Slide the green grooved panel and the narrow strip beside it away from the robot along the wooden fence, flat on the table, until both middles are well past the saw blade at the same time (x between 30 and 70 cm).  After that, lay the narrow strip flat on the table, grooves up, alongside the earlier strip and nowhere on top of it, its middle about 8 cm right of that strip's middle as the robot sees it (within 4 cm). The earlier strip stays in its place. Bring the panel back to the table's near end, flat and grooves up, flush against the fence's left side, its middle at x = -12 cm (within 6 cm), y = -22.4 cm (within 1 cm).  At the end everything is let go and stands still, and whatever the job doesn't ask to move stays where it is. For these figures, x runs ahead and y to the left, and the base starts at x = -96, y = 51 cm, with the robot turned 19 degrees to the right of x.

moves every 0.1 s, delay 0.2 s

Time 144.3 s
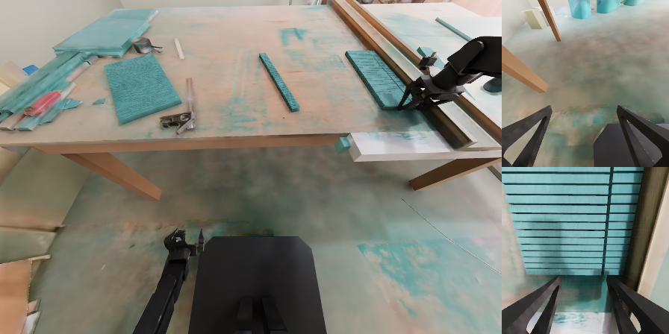C560 R636588358499599514600501503066e629509280 L433679273492553584599515500100e435596181

B520501500
B521501500
B521500500
B521500500
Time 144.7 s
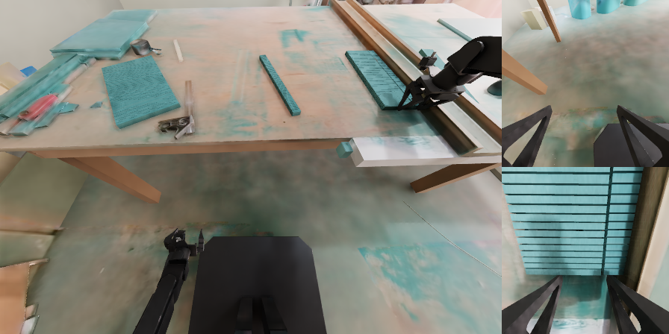C560 R635589358499599514600501503066e627510280 L432680274492553584599515500100e433597182

B520500500
B520501500
B520501500
B520501500
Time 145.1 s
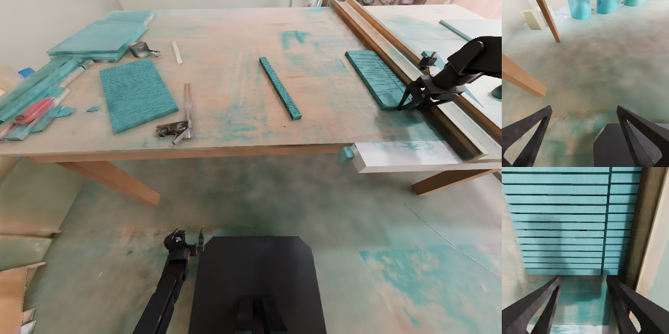C560 R638583360499599514600501503066e630504282 L434674276492553584599515500100e435591184

B520501500
B520501500
B516501500
B511501500
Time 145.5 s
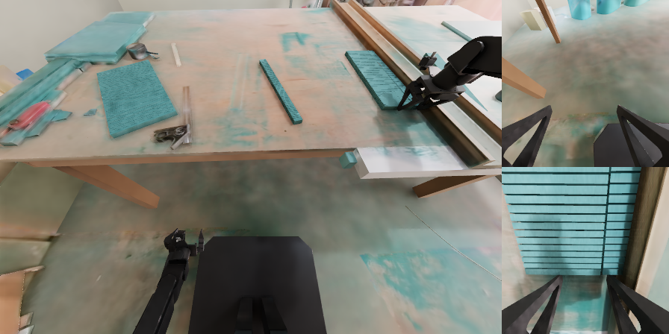C560 R632588359499599514600501503066e624509280 L428679274492553584599515500100e430596182

B506501500
hold
hold
hold
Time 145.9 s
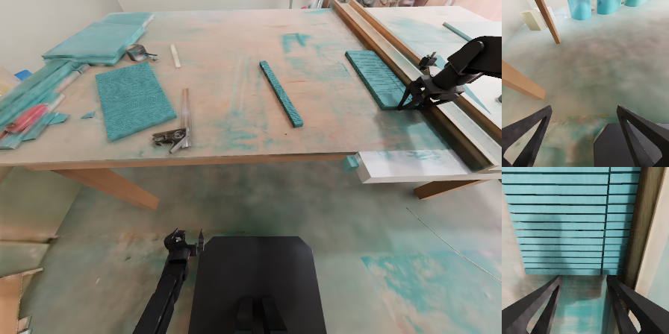C560 R633588355499599514600501504066e626510278 L430680270491553584599515500100e432597178

B506501500
B511501500
B516501500
B519501500
B521501500
B521501500
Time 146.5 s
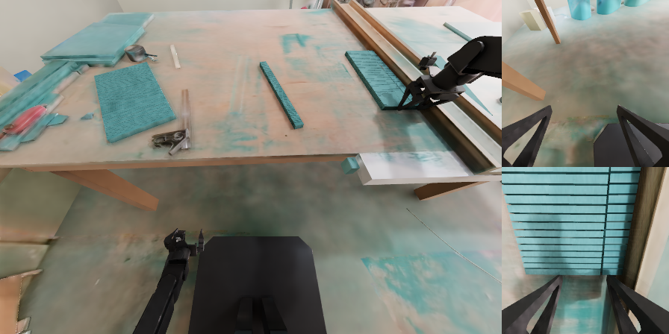C560 R633588356499599514600501504066e626510278 L430680271491553584599515500100e432597179

B521502500
B521502500
B520502500
B520501500
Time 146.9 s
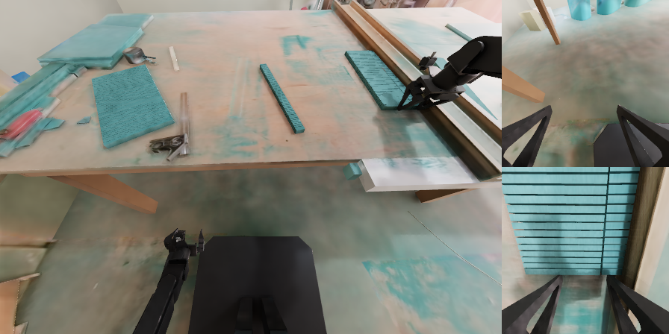C560 R632588359499599514600501502066e624509281 L428679276493553584599515499100e429596184

B520501500
B520501500
B521501500
B521502500
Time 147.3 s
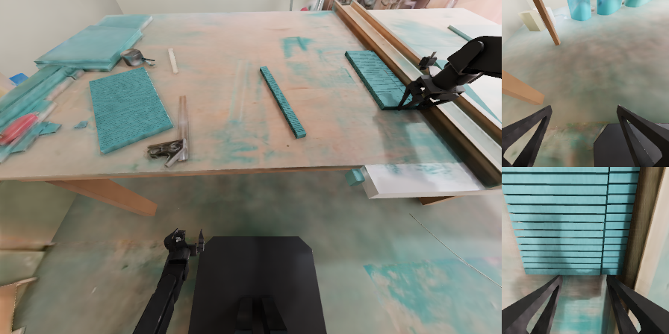C560 R635592361499599514600501503066e628513283 L432684276492553584599515500100e434600184

B521502500
B521502500
B520501500
B520501500
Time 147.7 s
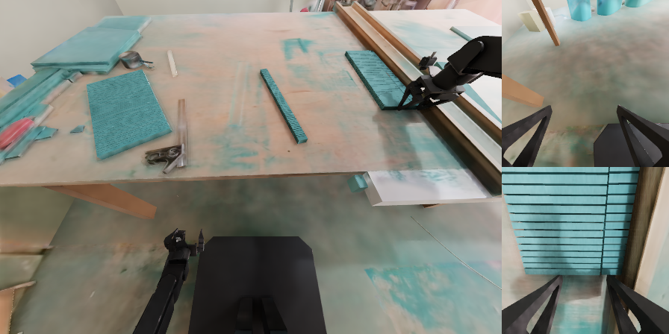C560 R634587360499599514600501503066e626508282 L431678276492553584599515500100e432595184

B520501500
B520501500
B521502500
B521502500
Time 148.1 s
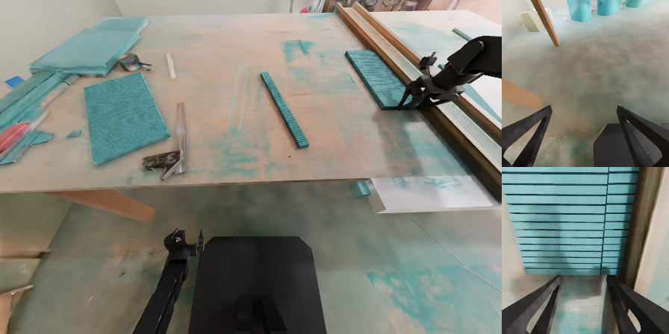C559 R633589360499599514600501502066e625510282 L430680277492553584599515499100e430597184

B521502500
B521501500
B520501500
B520501500
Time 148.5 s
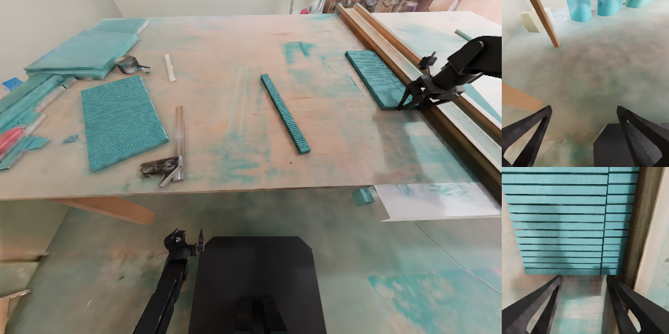C560 R633588360499599514600501503066e625509281 L430680275492553584599515500100e432596183

B520501500
B520501500
B521501500
B521502500
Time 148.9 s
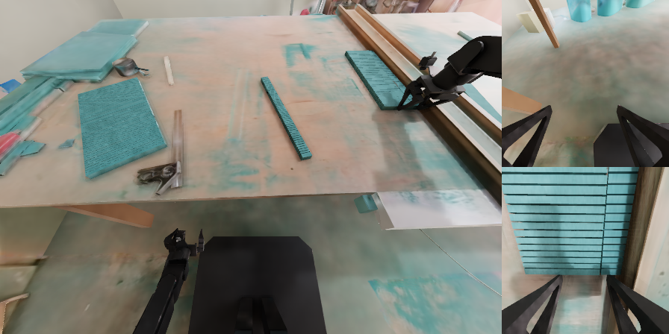C560 R631588359499599514600501504066e623509281 L428679273491553584599515501100e430596181

B521502500
B521502500
B520501500
B520501500
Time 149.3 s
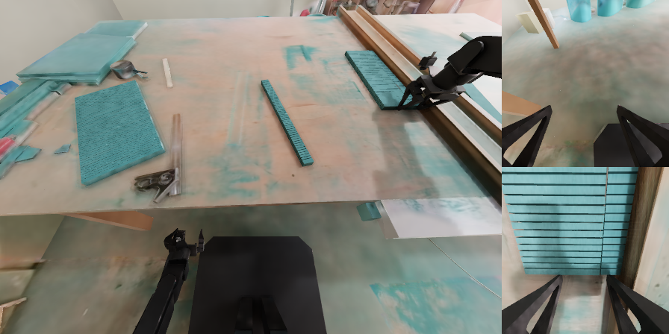C560 R635586360499599514600501503066e627507282 L432678275492553584599515500100e433594183

B520501500
B520501500
B520502500
B521502500
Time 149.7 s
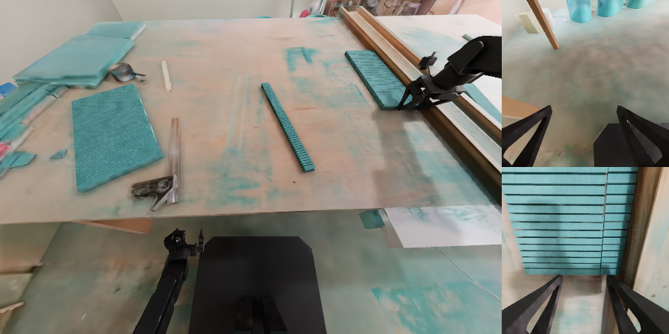C560 R631590358499599514600501504066e624511280 L429681272491553584599515501100e431598179

B521502500
B521501500
B521501500
B520501500
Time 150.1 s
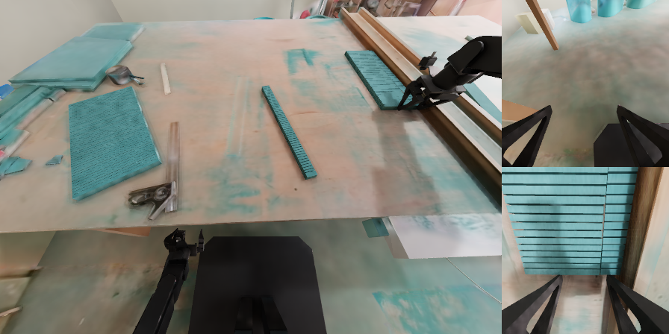C560 R632588359499599514600501503066e624509281 L429680274491553584599515500100e431596182

B520501500
B515501500
B511501500
B506501500
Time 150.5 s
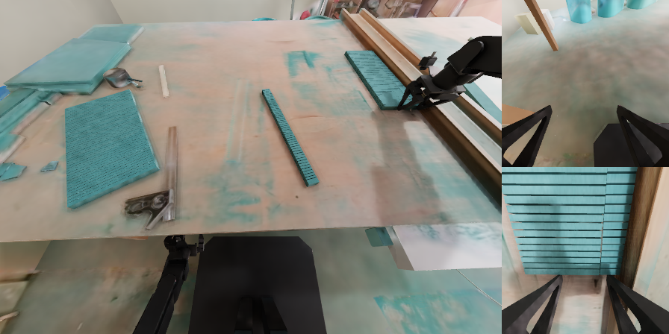C560 R634590360499599514600501503066e626511281 L430682276492553584599515500100e432598183

hold
hold
hold
hold
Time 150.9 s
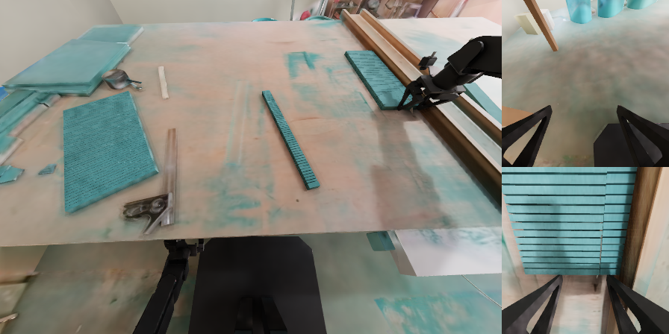C559 R633588357499599514600501501066e624509279 L429680276493553585599515498100e428596184

R500496499
R500491498
R500483499503501499500
R503476501506502499500
R505479507510505499487
R506486513513508498487
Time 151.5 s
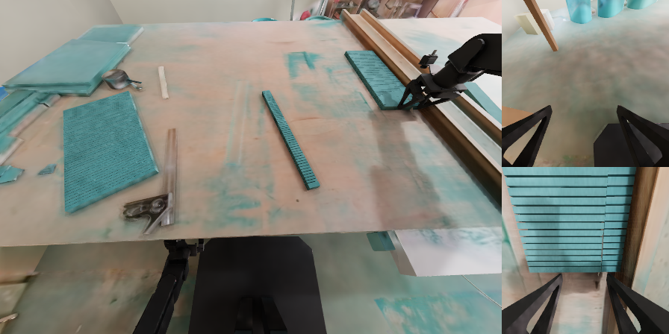C559 R633584357500599516600500500066e625508277 L429680276493553585599515498100e428596184

R502491516514508497483
R502492518514508497490
R502494518514508498485
R504495518515509498491
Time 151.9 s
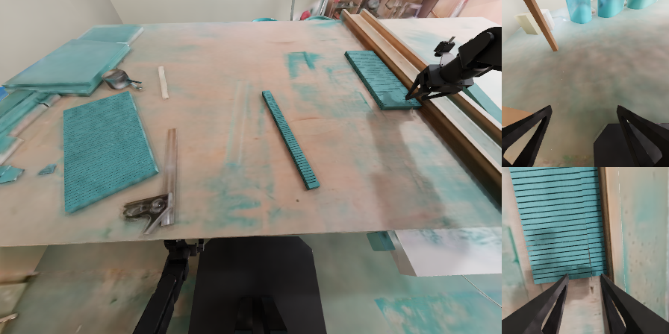C559 R635581364509593535599496486041e627507275 L429680276493553585599515498100e428596184

R502499516514508498485e502512499
R500499516513508498490
R500498518514509498485
R500496520514508498491
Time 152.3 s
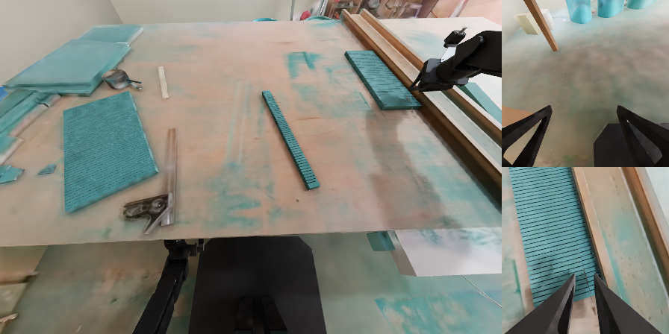C559 R639579371520583553596495471022e627510275 L429680276493553585599515498100e428596184

R495499521513507498490
R493501523512507499495
R494506525509505500492
R500509525506504500500
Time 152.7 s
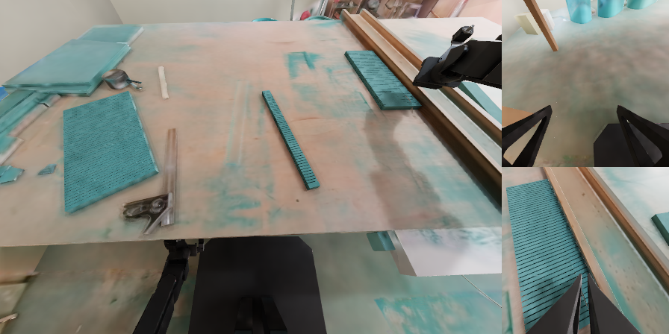C559 R640578379531570565591498459004e625514278 L429680276493553585599515498100e428596184

R504513521503503500500
R504514516
R505511510
R504509504
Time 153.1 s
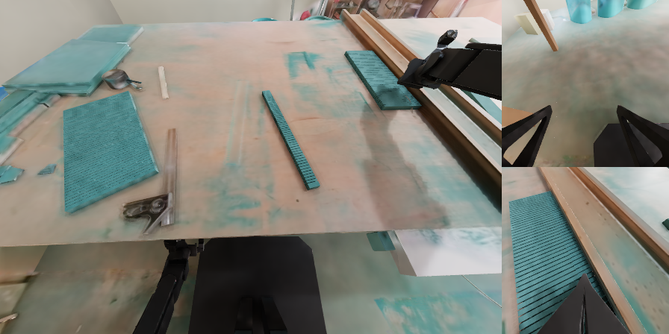C559 R641583386533566567590500456000e621519284 L429680276493553585599515498100e428596184

R501507500
R499508499
R498508499
R498509498
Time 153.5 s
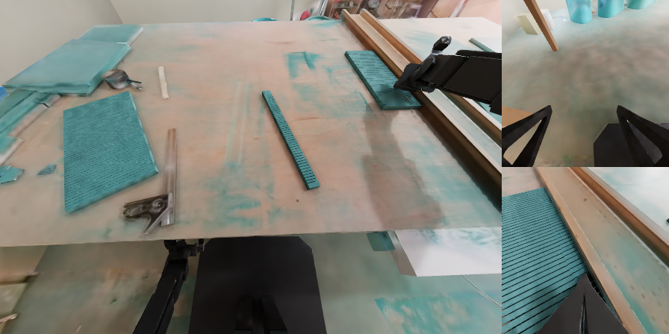C559 R642585387534565568589500455000e619521286 L429680276493553585599515498100e428596184

R498511496
R498514495
R499515493e503511497
R499514494e502510497
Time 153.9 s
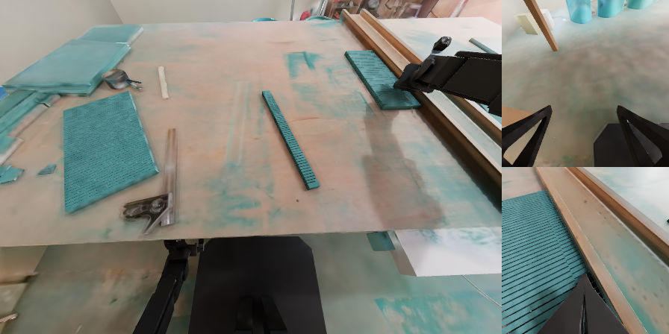C559 R642585387534564569589501455000e619521285 L429680276493553585599515498100e428596184

R497516494497500501500
R497514494496499501500
R498514494496499501500
R498514493497500501500
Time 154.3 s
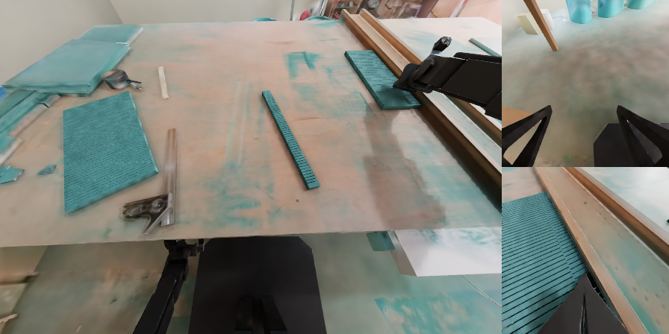C559 R642585388535563569589501455000e619523285 L429680276493553585599515498100e428596184

R498514493497500500500
R496514494497499501500
R496514494496499501500
R497514494496499501500
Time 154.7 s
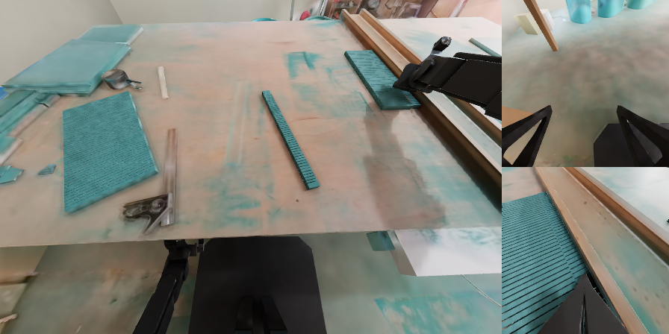C559 R642585388534563569589501455000e620523285 L429680276493553585599515498100e428596184

R496514489496499501500
R497513484497500500500
R495514470496498501500
R497513460496497501500
R500514454496497501500
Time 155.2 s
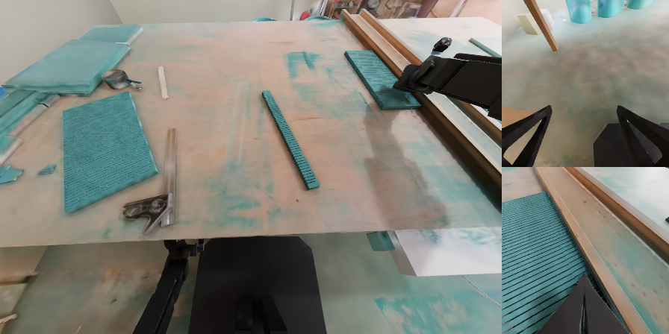C559 R641585384534563570589501455000e623522281 L429680276493553585599515498100e428596183

R499514454496497501500
R498514462495497502500
R498514461495497502500
R499513457496498501500e518501467
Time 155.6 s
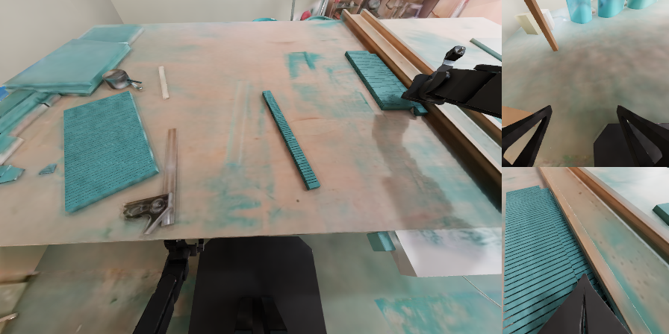C559 R641585370532564570591501458000e631520269 L429680276493553585599515498100e428596184

R500513457495498501500e517501467
R500512457495497501500
R499511456495497501500
R500512459495498501500
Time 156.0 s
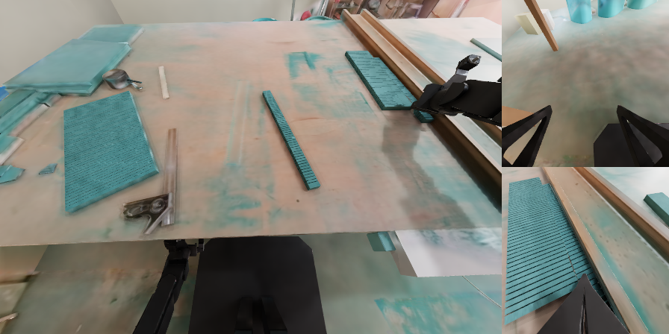C559 R641585358529565570592502460000e637519258 L429680276493553585599515498100e428596184

R502512459496498500500
R501511457496498500500
R502511457495498500500
R503512458495498500500
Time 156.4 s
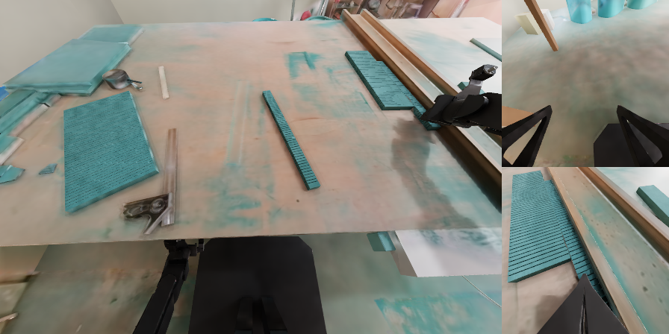C559 R641585345527565571593502463000e640516247 L429680276493553585599515498100e428596184

R501511457495498501500
R501511458495498501500
R502506458495498500500
R500501458495498500500
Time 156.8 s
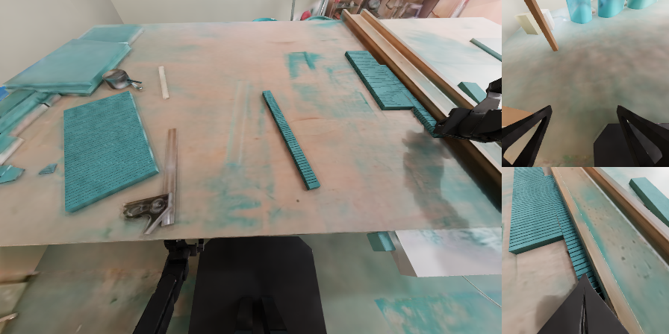C559 R642585332525566570594501465000e642513236 L429680276493553585599515498100e428596184

R500500468496499500500
R499485480
R495469488
R492460502
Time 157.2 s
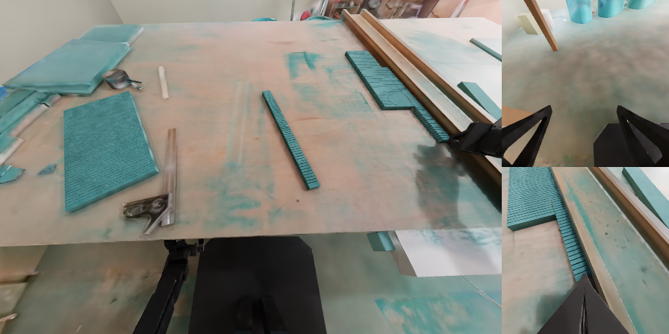C559 R642586320524571566594499466000e643509225 L429680276493553585599515498100e428596184

R496458518505501500500
R495474534504501500500
R492487544503500500500
R493493548503501500500
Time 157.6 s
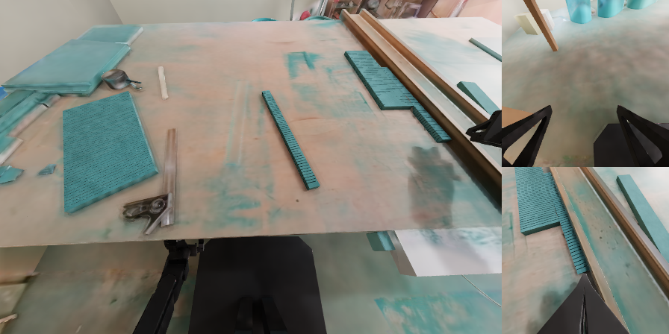C559 R641574322526571566593499465000e643508225 L429680276493553585599515498100e428596184

R498491545503502499500
R501490544503503499500
R500491545503503500500e494517535
R500494533e496514524
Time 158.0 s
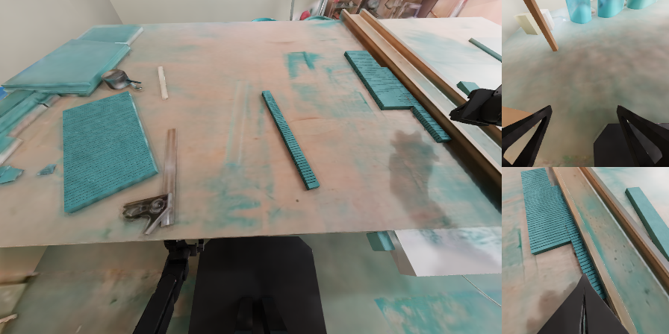C559 R639573338527570567593499463000e642513237 L429680276493553585599515498100e428596184

R500499530502503501500
R503501530500503500500
R500499536
R498495532502502500500
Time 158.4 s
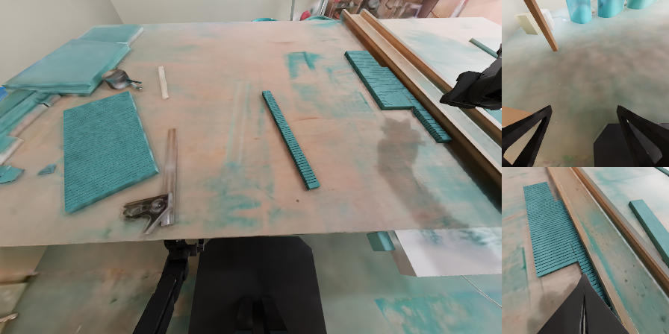C559 R639572350529568567592500460000e640517247 L429680276493553585599515498100e428596184

R503496519
R503497516
R503497517
R501497519
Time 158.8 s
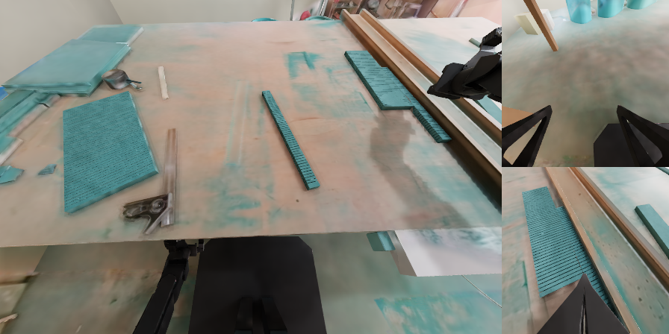C559 R639572359530568567591500459000e638519256 L429680276493553585599515498100e428596184

R499498517
R501498515501501499500
R502498514
R500499514
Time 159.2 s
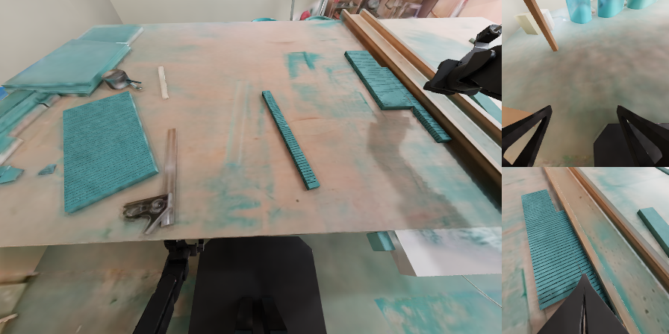C559 R639572364530567567591500459000e636520260 L429680276493553585599515498100e428596184

R500500512
R501500510e496506508
R502500509
R500502508
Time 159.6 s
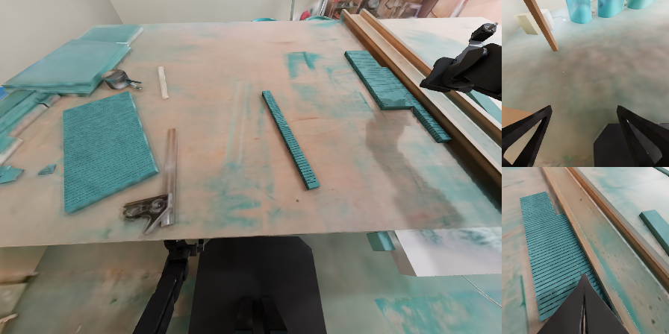C559 R640572367531567567591499459000e635521263 L429680276493553585599515498100e428596184

R500503506
R500502504
R499502504
R499502505
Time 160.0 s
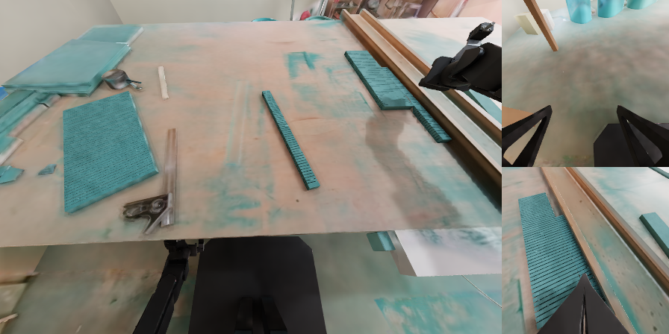C559 R640573369531567567591500458000e634522264 L429680276493553585599515498100e428596184

R499503506
R500500500
R500500500
hold
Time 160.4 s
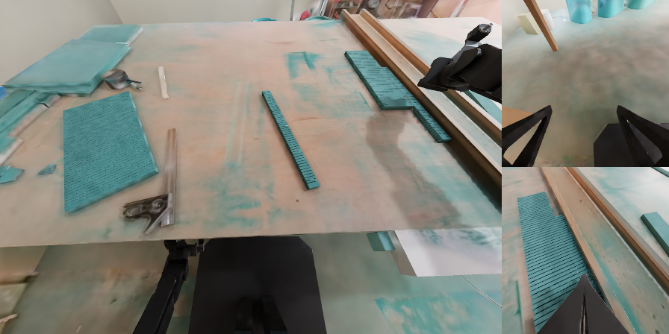C559 R641574370531567567591499458000e634522264 L429680276493553585599515498100e428596184

R498499501
hold
hold
hold
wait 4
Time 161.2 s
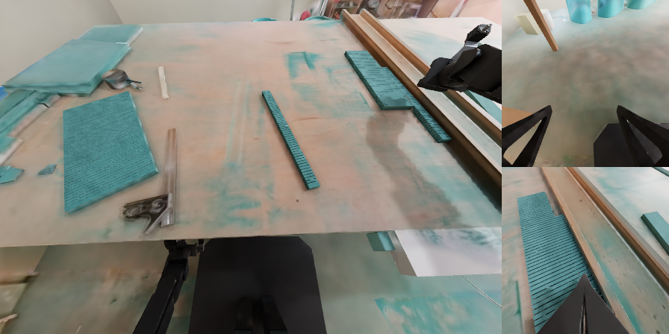C559 R640574370531567567591500459000e633523265 L429680276493553585599515498100e428596184

R500501506
R500503513
R501506528500502500500
R500507539
R502505531
R506503529501504499500
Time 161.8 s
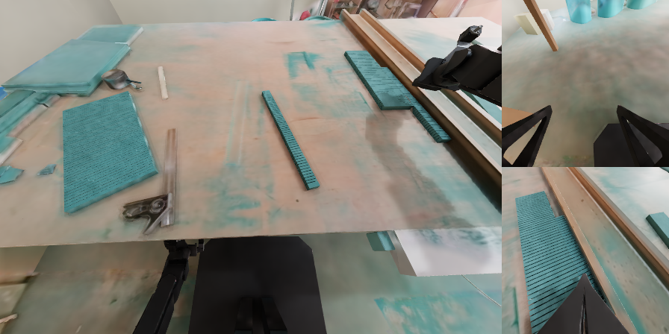C559 R639577378530568567591500459000e629524271 L429680276493553585599515498100e428596184

R510506532501505498500
R509505525500504499500
R503510515
R507515509
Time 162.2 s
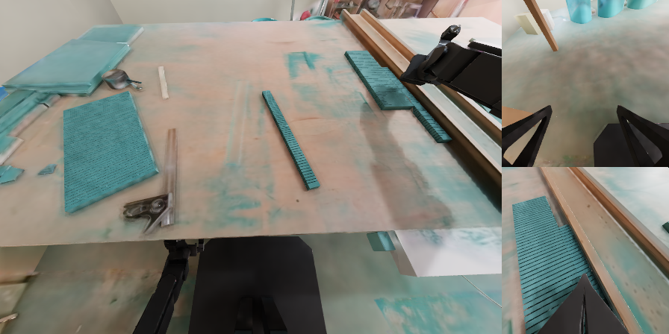C559 R639581389531567567590501457000e622527282 L429680276493553585599515498100e428596184

R512523502500504499500
R506530497499503499500
R501529486e505518491
R498526475498499501500e516517479
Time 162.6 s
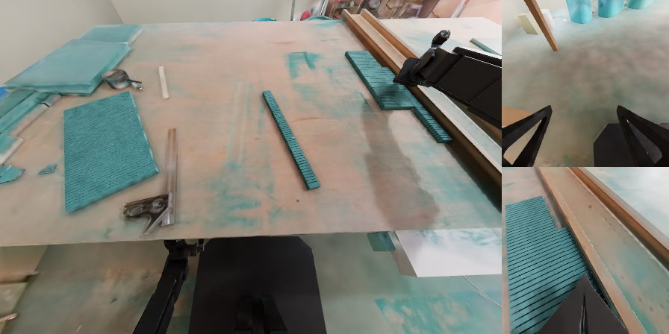C559 R641585391534565568590500455000e619530284 L429680276493553585599515498100e428596184

R503526462497499501500
R504522452494497500500
R503522460494498500500
R503523461493498501500
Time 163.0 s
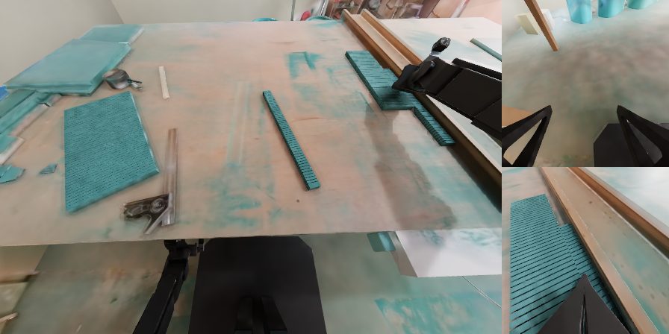C559 R640585383532562571591502458000e625532277 L429680276493553585599515498100e428596184

R503522457493499501500
R504522459493499500500
R503521457493498500500
R502522456493498500500
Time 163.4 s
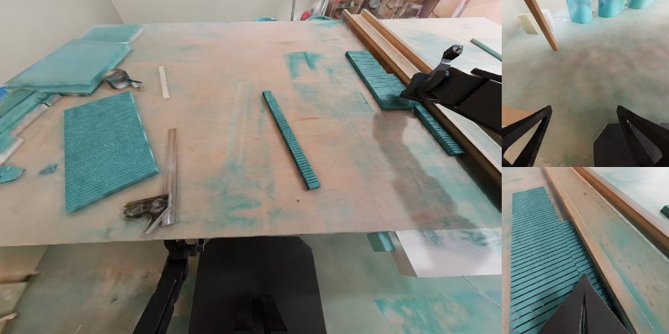C559 R641585372530563571591502459000e632531266 L429680276493553585599515498100e428596184

R501521459493498500500
R501521460493498501500e511500473
R501520456494498501500e512498470
R502520459494499500500
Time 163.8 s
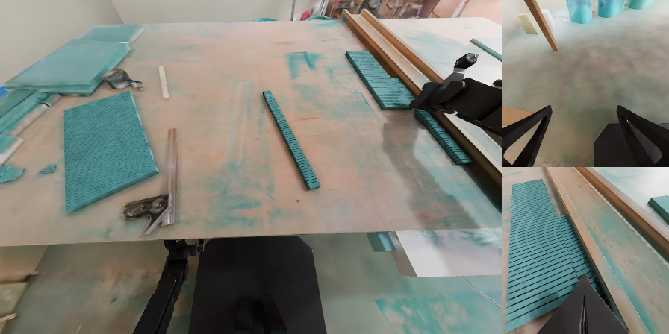C559 R641585361528564571592502462000e637528256 L429680276493553585599515498100e428596184

R502521458493499500500
R502520457493498500500
R502520458492498500500
R503520457492499500500
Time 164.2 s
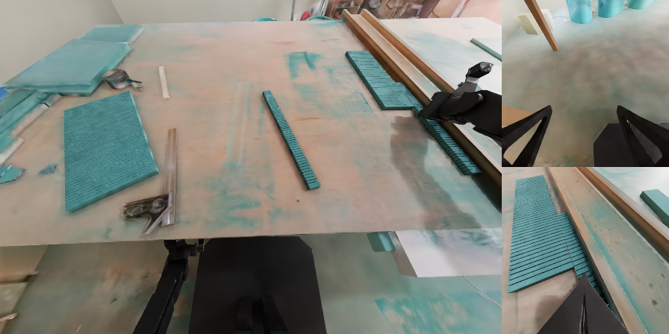C559 R641585349526564572593502464000e640525246 L429680276493553585599515498100e428596184

R501519455493499501500
R502519458493499500500
R502518457493499500500
R501517455493499501500
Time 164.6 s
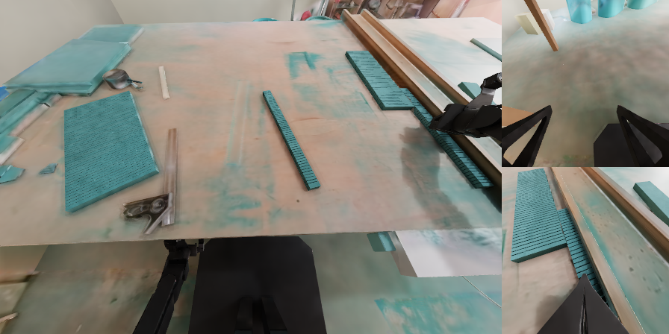C559 R642585337525565572594501466000e642519237 L429680276493553585599515498100e428596184

R501517456492498500500
R502517456492498500500
R501516454494499501500
R502516456493499500500
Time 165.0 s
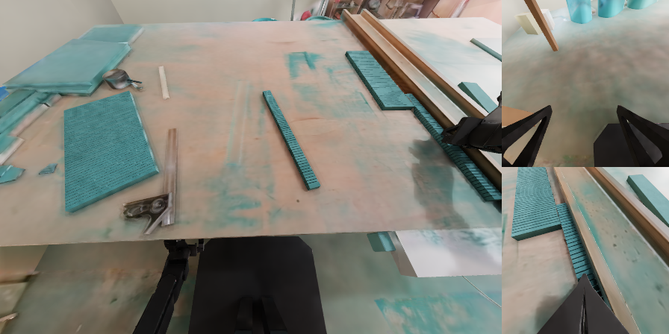C559 R642585326523565572595502468000e643512229 L429680276493553585599515498100e428596184

R502517457492499500500
R501515456494499501500
R501515457493499501500
R503516455492499500500
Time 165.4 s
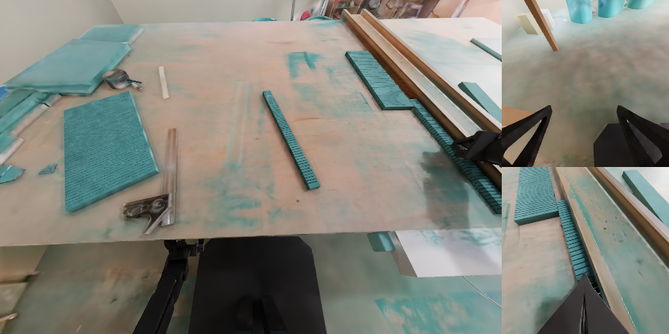C559 R642585314521565573595502470000e642504223 L429680276493553585599515498100e428596184

R502514454493499501500
R501514457493500501500
R503515455492501500500e494478496
R502516455493500501500e494479499
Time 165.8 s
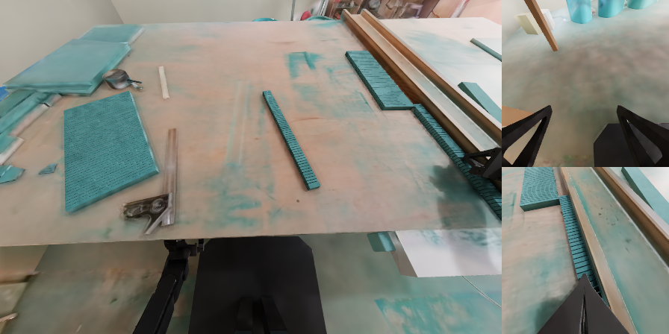C559 R642585302520567572596501473000e640496218 L429680276493553585599515498100e428596184

R502516458492499501500
R501517456492500501500
R500515453493500501500
R499516458492500502500
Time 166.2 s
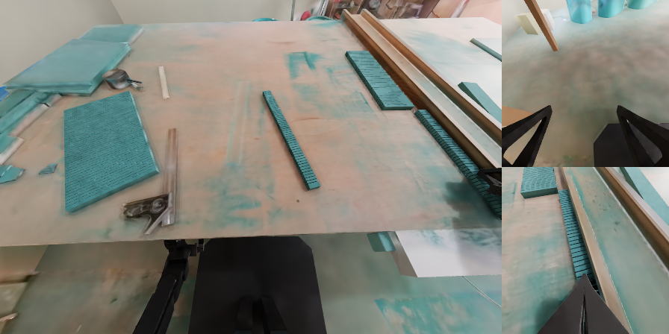C559 R643585292518567572597501475000e638488215 L429680276493553585599515498100e428596184

R494516462492501501500
R485514469494500501500
R474514471493500502500
R467515475492500503500
